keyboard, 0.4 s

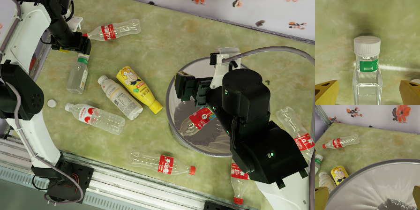R 111 462 195, -24 56 79, 97 19 16, 92. L -295 673 374, 1 100 -1, 99 -1 -15, 65. Camera 773, 1 97 25, 100 -1 0

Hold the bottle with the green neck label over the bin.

L> s1
